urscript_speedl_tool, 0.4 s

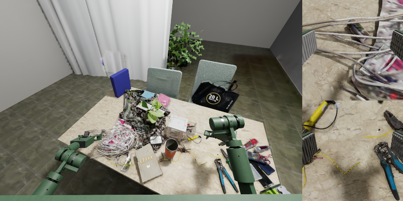R 410 735 403, 15 95 27, 88 0 -47, 85. L -418 800 493, 0 69 73, 100 0 0, 85. Base. Head 0 43. Camera 926, 0 68 73, 100 0 0

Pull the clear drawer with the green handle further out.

speedl(in_tool([0.000, 0.000, 0.000, 0.00, 0.00, 0.00]), a=5) # right
rq_move(0) # right
speedl(in_tool([0.000, 0.000, 0.000, 0.00, 0.00, 0.00]), a=5) # left
rq_move(0) # left
set_base([0.048, 0.014, 0.063])
set_head([0.00, 0.00])
